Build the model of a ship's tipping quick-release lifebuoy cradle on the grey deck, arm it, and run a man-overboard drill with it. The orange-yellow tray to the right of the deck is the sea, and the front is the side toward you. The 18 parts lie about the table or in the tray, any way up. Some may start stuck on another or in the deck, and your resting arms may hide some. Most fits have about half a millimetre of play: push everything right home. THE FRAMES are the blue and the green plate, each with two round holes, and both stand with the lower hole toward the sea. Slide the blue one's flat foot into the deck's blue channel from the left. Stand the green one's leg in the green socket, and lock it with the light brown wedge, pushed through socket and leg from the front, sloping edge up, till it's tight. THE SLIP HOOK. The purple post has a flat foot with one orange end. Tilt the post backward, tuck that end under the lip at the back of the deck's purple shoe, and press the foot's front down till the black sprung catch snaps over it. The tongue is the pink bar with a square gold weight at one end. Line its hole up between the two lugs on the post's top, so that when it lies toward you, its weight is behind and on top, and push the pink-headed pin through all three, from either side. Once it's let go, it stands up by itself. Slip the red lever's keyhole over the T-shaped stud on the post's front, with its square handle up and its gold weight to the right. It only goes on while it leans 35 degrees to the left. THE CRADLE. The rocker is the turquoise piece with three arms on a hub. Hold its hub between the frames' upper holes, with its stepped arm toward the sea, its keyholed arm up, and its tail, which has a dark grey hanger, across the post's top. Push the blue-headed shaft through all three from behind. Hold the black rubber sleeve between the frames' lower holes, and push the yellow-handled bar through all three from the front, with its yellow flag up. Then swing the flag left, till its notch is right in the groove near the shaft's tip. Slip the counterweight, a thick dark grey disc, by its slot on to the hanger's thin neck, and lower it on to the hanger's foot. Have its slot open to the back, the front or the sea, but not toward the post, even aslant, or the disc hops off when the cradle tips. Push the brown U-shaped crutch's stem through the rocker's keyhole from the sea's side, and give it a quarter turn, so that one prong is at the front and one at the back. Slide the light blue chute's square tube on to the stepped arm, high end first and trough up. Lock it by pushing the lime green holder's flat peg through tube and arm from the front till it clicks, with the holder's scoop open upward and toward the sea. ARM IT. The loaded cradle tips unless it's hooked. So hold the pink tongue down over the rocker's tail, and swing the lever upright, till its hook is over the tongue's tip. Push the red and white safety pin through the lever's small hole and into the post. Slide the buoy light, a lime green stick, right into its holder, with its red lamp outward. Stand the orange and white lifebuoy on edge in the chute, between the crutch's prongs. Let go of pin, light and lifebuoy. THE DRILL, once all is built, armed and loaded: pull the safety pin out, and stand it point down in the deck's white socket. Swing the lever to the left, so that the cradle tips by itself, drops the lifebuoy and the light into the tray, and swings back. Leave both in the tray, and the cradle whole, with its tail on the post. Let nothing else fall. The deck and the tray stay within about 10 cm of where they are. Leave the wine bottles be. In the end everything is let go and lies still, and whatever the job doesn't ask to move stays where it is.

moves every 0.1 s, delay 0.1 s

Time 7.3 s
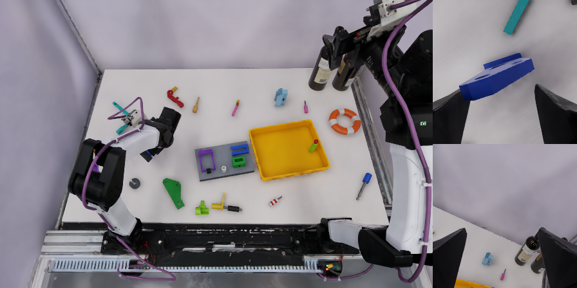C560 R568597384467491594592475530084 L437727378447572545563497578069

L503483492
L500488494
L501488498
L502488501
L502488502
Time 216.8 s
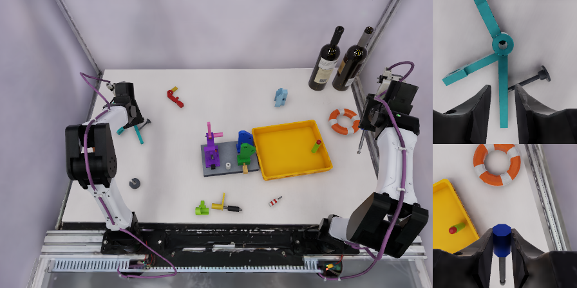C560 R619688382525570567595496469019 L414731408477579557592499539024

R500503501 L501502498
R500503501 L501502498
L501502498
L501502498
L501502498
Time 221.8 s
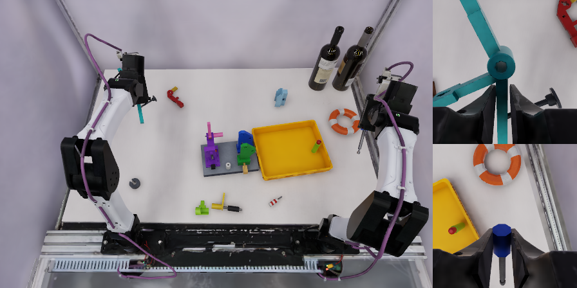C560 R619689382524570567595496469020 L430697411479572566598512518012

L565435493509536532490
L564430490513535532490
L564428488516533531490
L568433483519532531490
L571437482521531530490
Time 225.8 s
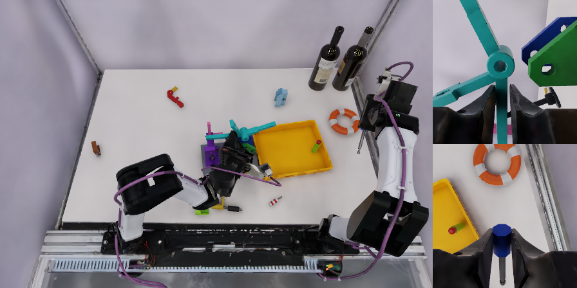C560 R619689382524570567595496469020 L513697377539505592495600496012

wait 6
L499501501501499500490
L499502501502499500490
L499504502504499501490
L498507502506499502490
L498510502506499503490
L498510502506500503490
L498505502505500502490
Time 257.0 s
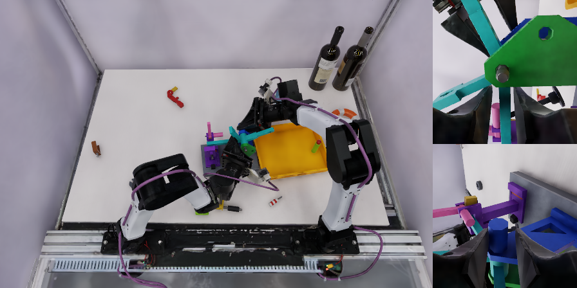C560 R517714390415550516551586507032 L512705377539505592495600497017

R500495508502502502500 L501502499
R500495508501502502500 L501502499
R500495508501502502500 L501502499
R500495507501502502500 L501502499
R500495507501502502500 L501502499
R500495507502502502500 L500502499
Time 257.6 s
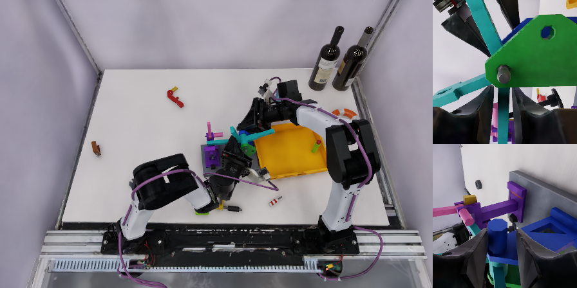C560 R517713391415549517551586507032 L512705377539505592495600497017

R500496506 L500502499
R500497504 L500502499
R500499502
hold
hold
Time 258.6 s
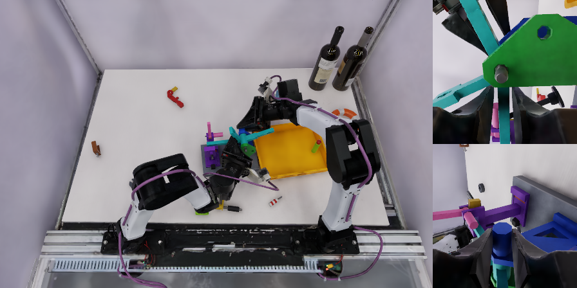C560 R516712392414547518550586508020 L512706377539506592494600496017

R501501499499500500481
R500501499499500500480
R500501499500500500480
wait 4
R501501498500501495490
R502502497500502491490
R502501498500501496490
R504501499500500502490
R502501499499497508490
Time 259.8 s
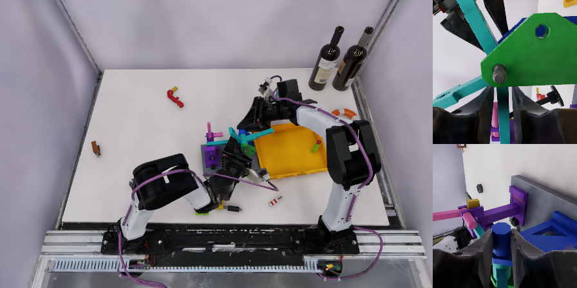C560 R517712392415549519551586508020 L512706377539506592494600496017

R500500498498495513490
R499501497499497506490
R499501497499498499490
R500501497500499497490
R500501497500499497490
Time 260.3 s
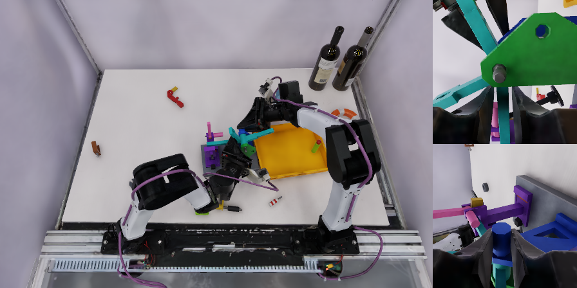C560 R516712392412545518546588508020 L512706377539506592494600496017

R502501499
R502501499
R502502499
R502501499
R502502499
R502501499
R501501498
R501501498
R501501498
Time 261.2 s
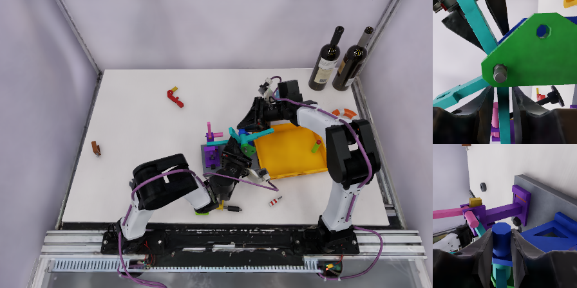C560 R516712392413546518548587508020 L512706377540506592494600496017

R501501498
R501501498
R500501499500500500514
R500500500500500500514
R500500500500500500513
R499498504
R498496505
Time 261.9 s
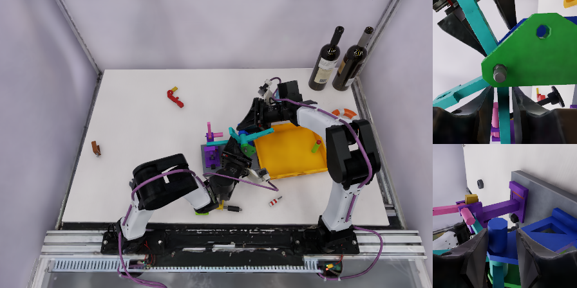C560 R517713390414548516550586509032 L512706377540506592494600496017

R498496505
R498496505
R498496505
R498497505
R498497504
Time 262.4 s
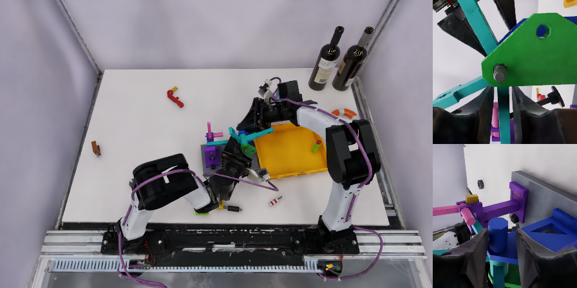C560 R517713391414548517549587508032 L512706377540506592494600496017

R499498504
R500499503
hold
hold
hold
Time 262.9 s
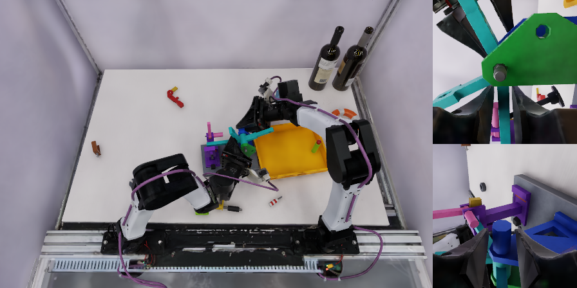C560 R516712392413546518548587508032 L512706377540506592494600496017

hold
L501500492
L501500484
L499500478
L499498474
L497493475
L497488477501497498500
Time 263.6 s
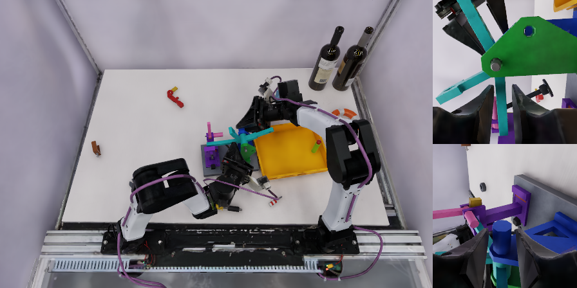C560 R516712392413546518548587508032 L514707369543507590492600496017

R501500500 L501477483501496498500
R502499501 L505469488500496498500
R508497502 L508462494500496500500
R514494503 L511457499499496501500
R520490504 L513454501499497501500
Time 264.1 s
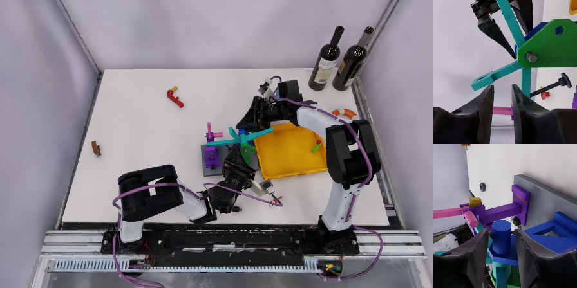C560 R517712391413547518549587508032 L515696364542504591496600497017

R523484505 L512454501499497503500
R522476502 L507454501498498504500
R520471499501499500500 L505453501498498505500
R513460493 L495448507497497505500
R506450489501499499500 L488444512496495505500
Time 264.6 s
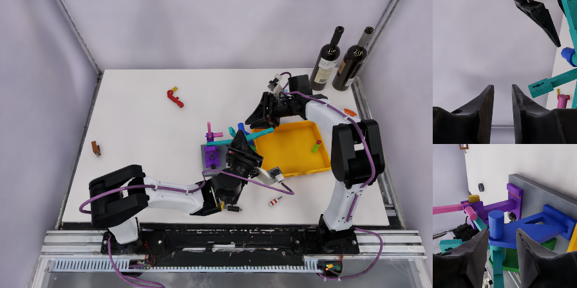C560 R525708394415549520551586506032 L517673365541503591498600498017

R499443484501499498500 L473450525494493506500
R494442480501499497500 L460458536491491506500
R493447476499500495500 L445479548487488507500
R492453474497501494500 L440496552483488507500
R492454469496502494500 L437515549479488506500
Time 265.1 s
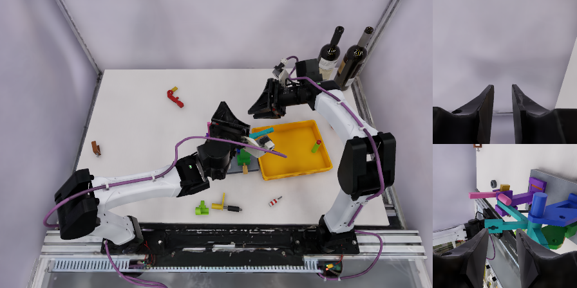C560 R524686389416549522552584512032 L499654378528509595499600491017

R493452465496504493500 L436526546477488504500
R494445455495505492500 L434534538476487501500
R494437446495506490500 L433536533476487498500
R490450443490508487500 L431536524476485494500
R488468443485510483500 L429534518476484491500
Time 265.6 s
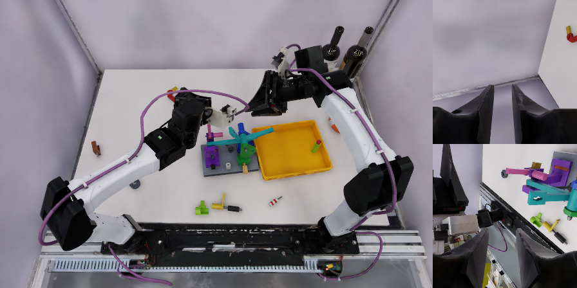C560 R520663375420555524558580512032 L469665394508535593501594465017

R481506453478513475500 L427532508476482488500
R476535466473516468500 L426531501477481486500
R468565475473520458500 L428529491477480484500
R463585481476522450500 L432528484478479483500
R467594479487522447500 L446523480481482484500
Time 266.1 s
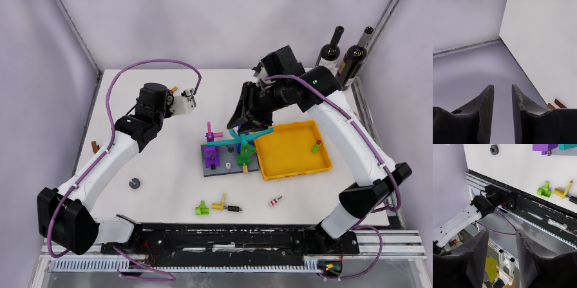C560 R506669356444582514581558492032 L437677395490559580527579445017

R475592477499521448500 L459519479485484486500
R490588479513517457500 L480512485490490490500
R499583484522513466500 L493504491494495493500
R511585489526510477500 L500499498497498496500
R513578494529507486500 L500496501499498497500
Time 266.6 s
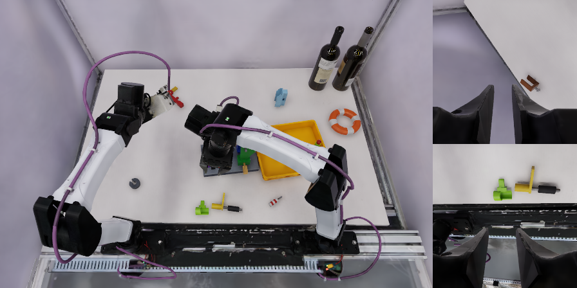C560 R500704340495598520599508486032 L427683389488570570542568440017

R515566497530504495500 L499494502
R511554499531502501500 L498493503
R507544505527502504500 L498494503
R506539509523503504500 L499498502
R499522517516504505500 L499503501
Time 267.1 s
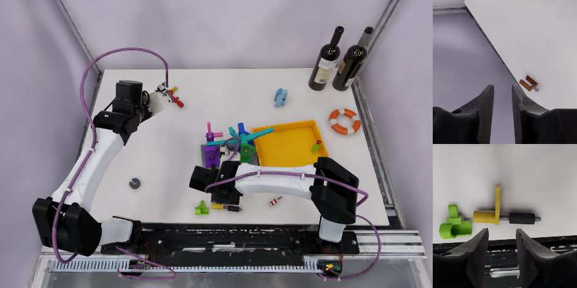C560 R508728334503591541599502490032 L427681389488569571544568442017

R496508520512505505500 L500505501
R494498518509504504500 L500504501
R498497514507504501500
R503498511506503499500
R506499510505503498500
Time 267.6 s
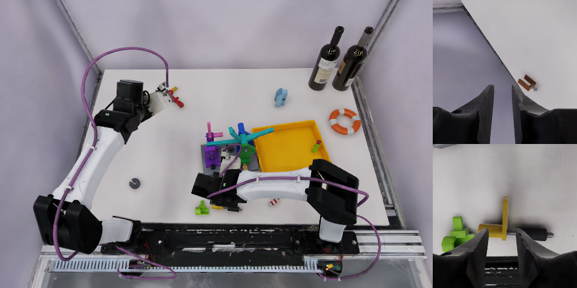C560 R506732336497588547599509489032 L427682390488571570545567440017

R506499510505503498500
R506499509505503497500
R507499508505503497500
R506500507503503498500
R505501504502502498500
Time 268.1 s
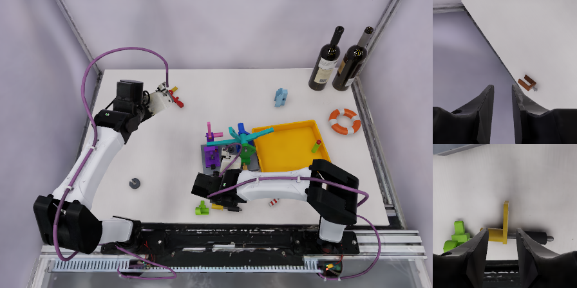C560 R506731338498586551599509488032 L427682390488571570545567440017

R504501502
R503502499
R502502498
R501502498
R501502498
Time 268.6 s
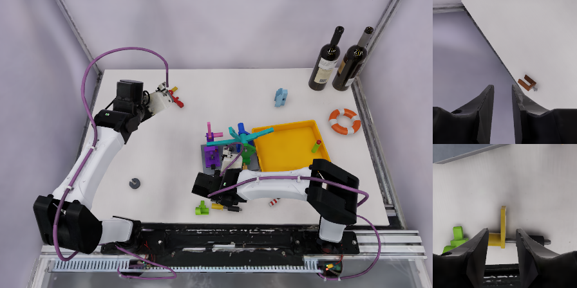C560 R507731339500585552599508486032 L427682390488571570545567440017

R500501498
R500501499
R500501498
R499501499
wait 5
R499494497499500500488
R499486494498500500488
R498493497498500501490
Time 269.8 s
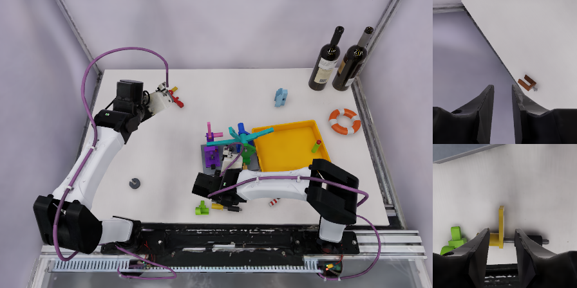C560 R508731338502586551599506486021 L427682390488571570545567440017

R497502502
R498506502
R497506500
R499505500
R501505499
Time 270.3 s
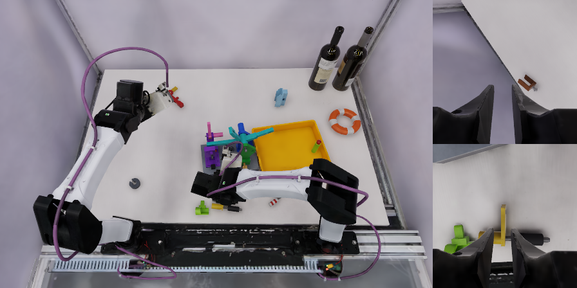C560 R507730338500586551599508486020 L427682390488571570545567440017

R501505499
R501505499
R501504500
hold
hold
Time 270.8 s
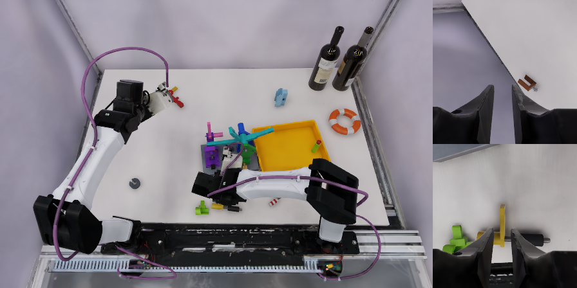C560 R507732338500586550599508486020 L427682390488570570545567441017

hold
hold
hold
hold
R500502500
